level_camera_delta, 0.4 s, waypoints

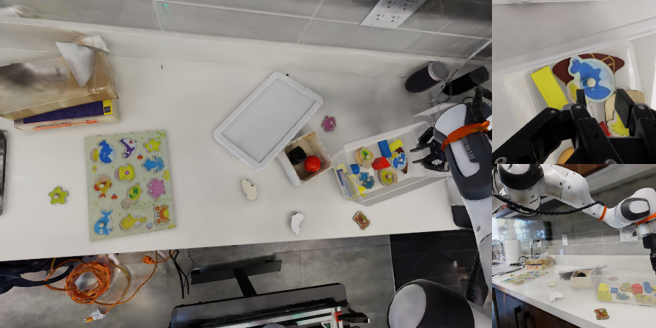R 669 610 148, 13 99 -4, 3 -5 -100, 33. Camera 700, 16 97 17, 99 -17 0

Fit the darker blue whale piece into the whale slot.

R505557498500500501501
